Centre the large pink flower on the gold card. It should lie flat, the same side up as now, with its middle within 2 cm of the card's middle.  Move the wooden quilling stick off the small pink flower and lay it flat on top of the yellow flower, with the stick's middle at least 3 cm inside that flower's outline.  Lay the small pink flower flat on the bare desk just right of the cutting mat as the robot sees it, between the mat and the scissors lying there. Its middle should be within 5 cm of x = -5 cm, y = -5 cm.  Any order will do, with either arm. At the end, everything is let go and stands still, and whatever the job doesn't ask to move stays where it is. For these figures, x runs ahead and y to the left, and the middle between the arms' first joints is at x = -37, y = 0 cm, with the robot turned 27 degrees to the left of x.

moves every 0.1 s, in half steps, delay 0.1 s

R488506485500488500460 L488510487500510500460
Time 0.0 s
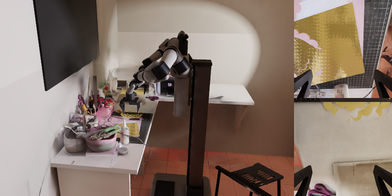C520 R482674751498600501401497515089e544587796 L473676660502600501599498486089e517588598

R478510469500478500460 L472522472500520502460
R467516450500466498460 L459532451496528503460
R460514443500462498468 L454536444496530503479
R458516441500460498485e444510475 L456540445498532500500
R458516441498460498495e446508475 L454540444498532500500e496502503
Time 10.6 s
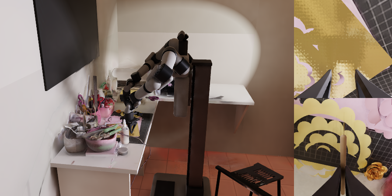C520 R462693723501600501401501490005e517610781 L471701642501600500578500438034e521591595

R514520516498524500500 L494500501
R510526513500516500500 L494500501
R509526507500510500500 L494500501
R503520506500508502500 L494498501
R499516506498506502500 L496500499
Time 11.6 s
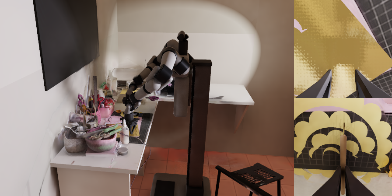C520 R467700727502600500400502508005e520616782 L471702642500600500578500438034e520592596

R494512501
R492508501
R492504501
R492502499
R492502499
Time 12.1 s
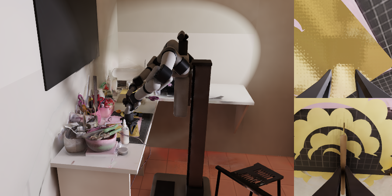C520 R467702728502600500400502509005e521617782 L471702642500600500578500438034e520592596

R492502499
R494502499
R495500497
hold
hold
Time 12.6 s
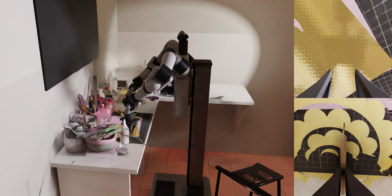C520 R466702728502600500400502508005e520618782 L471702642500600500578500438034e520592596

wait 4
L498492500
L498486502
L495490505
L495496507
L495498507
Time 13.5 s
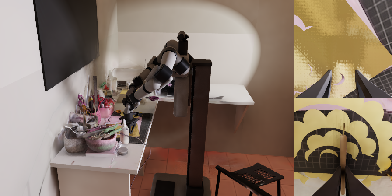C520 R466702728501600500400501508005e520618782 L470701641500600500578500438034e520592596

L499504506
L501508504
L503508504
L503504506
L503502506
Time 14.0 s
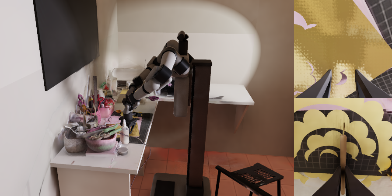C520 R466702728501600500400501508005e520618782 L469702642500600499578500438034e520593596

L503500506
L503500504
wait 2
L502500502502500498495
L502500502502500498495
L502500502502500500490
L502500500500500500490
L502500500500500500490
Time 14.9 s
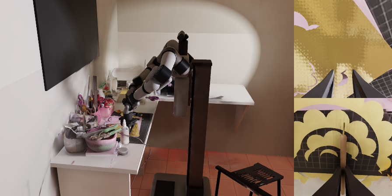C520 R466702728501600500400501508005e520618782 L469702642500600500578500438023e520593596

L500500500500500500490
L500500500500500500492
L500500500500500500494
L500500500500502500495
L500500500500500500495
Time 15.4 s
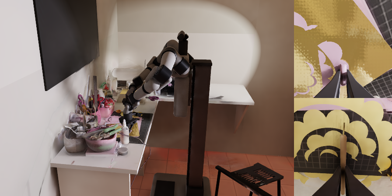C520 R466702728501600500400501508005e520618782 L469702642500600500578500438009e520593596

L500500500500500500495
L500500500500500500505
hold
hold
hold
L504488497
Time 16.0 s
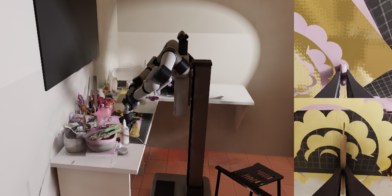C520 R466702728501600500400501508005e520618782 L469702642500600500578500437008e520593596

L509478495
L517484494
L515492494
L516500496
L512500498
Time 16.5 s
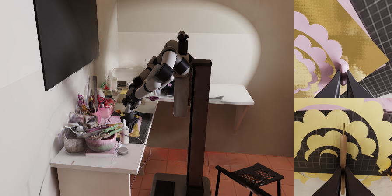C520 R466702728501600500400501508005e520618782 L472700641501600500578499438008e522590595

L506498501
L506502501
L504506499
L504508499
L504506499
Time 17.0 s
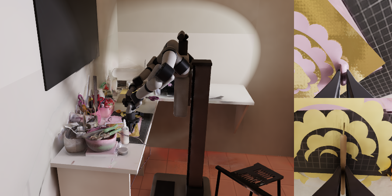C520 R466702728501600500400501508005e520618782 L473700641501600501578500438008e522590595

L502504500
hold
hold
hold
R500500500500502500530 L498500500500500502527
R500500500500502500530 L500500498500500500527
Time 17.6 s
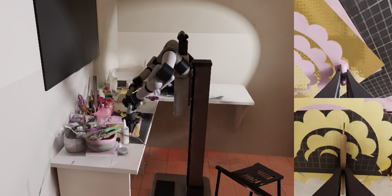C520 R466702728501600500400501508005e520618782 L474701641501600501578500438008e522590595

R500500500500500500521 L500500498500500500518
hold
hold
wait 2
R495472480 L500476500
R489444463 L500452500
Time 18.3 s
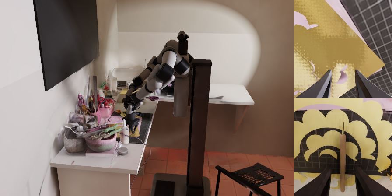C520 R466702728501600500400501509033e520618781 L474701641500600501578500438034e523589595

R481448438 L502438502
R481468422 L504440501
R485486417 L508444501
R493494446 L508460503
R486490445 L508458503
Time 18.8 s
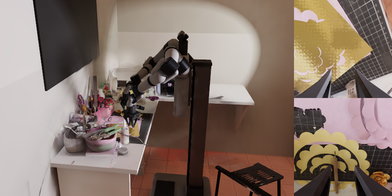C520 R461694713500600499400500509033e511617773 L474688640499600500578501438034e528582594

R486490445 L511456505
R486490439 L508454503
R489488447 L506462503
R494492469 L506472503
R497494476 L506478503
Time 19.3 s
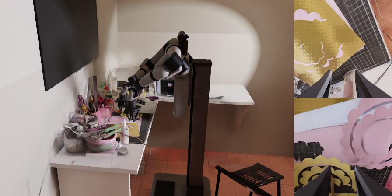C520 R457692701500600499400500509033e505618763 L476680640500600500578500438034e533576594

R497498480 L506480503
R497496480 L505482503
R498496482 L505484505
R498496486 L505486505
R499498490 L503488506
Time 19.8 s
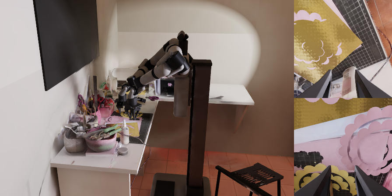C520 R456691696500600499400500509033e503618759 L477676640500600500578500438034e535574594

R501498490 L503488504
R499498490 L503488504
R501496490 L503488506
R501498496 L503490506
L503492506e501490508
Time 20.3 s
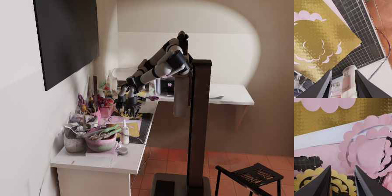C520 R455691693500600499400500509033e502618756 L477674640500600500578500438034e536573594

Re496490499 L503494504e499490508
Re496490499 L493494505
L487490510
L499498506
L505502503
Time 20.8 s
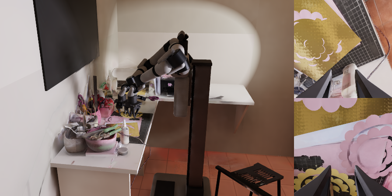C520 R455691693501600500400501509033e502617756 L477673640500600500578500438034e537572595

L504502501
hold
hold
hold
hold
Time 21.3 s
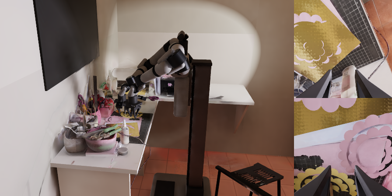C520 R455691693501600500400501509033e501617756 L477674641501600500578500438034e537572595

hold
R500518500
R500532500
R504536501
R504532499
R500524500
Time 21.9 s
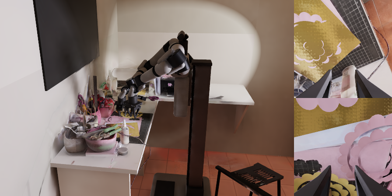C520 R455696694501600500400501509033e502620755 L477674641501600500578500438034e537572595

R500520498
R500518498
R500516500
R500514500
R500512500
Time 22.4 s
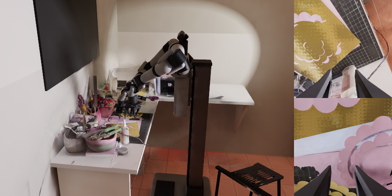C520 R455700694501600500400501509033e503622754 L477674641501600500578500438034e537572595

R500514498
R500510498
R502506498
hold
hold
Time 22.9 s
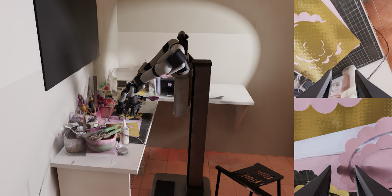C520 R455702694501600500400501509033e503623754 L477674641501600500578500438034e537572595

hold
hold
hold
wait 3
R500500500500502500495
R500500500500502500495
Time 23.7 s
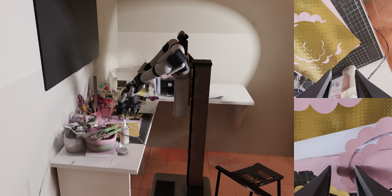C520 R455702694501600500400501509033e503624754 L477674641501600500578500438034e537572595

R500500500500500500490
R500500500500500500490
R498500500500500500490
R498500500500500500490
R500500500500500500492
